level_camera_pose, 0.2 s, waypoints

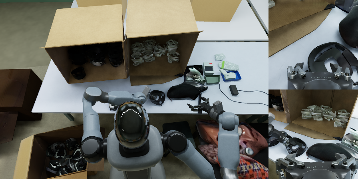R 394 1043 540, -38 57 73, 88 -3 48, 103. L 137 1284 728, 42 74 52, 78 0 -63, 74. Camera 1303, -2 85 52, 100 2 0
R599761385462557573588497548103 L534821432542574552578500437074

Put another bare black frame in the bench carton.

L535822432542574552578500437075
